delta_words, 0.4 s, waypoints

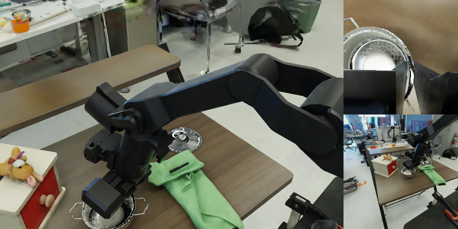R -96 522 461, -28 94 18, 53 -1 85, 4. Camera 576, 0 59 81, 100 0 0

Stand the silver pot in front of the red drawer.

R left 10 down 1 near 5 ccw 1 close 4
